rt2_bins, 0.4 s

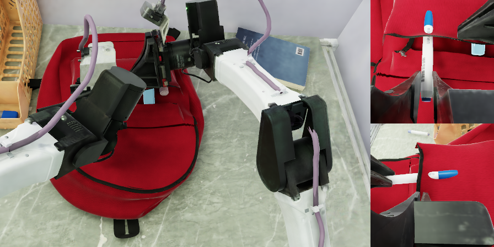R 471 23 136, -15 98 -14, 91 8 -40, 4. L 399 67 138, 83 8 -56, 12 -99 3, 14. Camera 5 -4 760, 50 -12 -86, -5 -99 12

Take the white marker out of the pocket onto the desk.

0 128 128 128 128 129 128 255 109 125 148 124 156 128 255
